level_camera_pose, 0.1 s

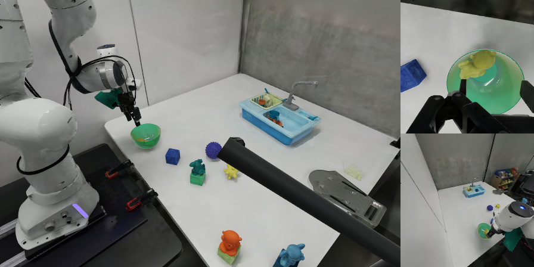R -315 583 809, 10 99 -2, -73 8 68, 72. Camera 752, 0 63 78, 100 0 0
R421646452510599498427508568072

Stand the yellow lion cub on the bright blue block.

R422647453512599497429511569071
